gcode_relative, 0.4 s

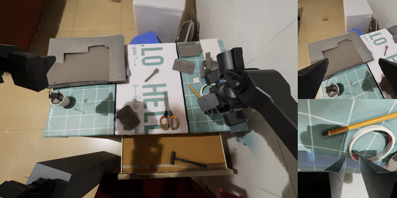R 464 -212 43, 25 -24 -94, 82 56 7, 22. L 353 306 273, 76 0 -66, -2 -100 -2, 86. Camera 242 5 519, 30 9 -95, 26 -96 0

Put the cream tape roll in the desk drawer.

T1 G91 G1 X-0.5 Y1.4 Z-15.9 A0.1 B-0.5 C0.0 S27.9
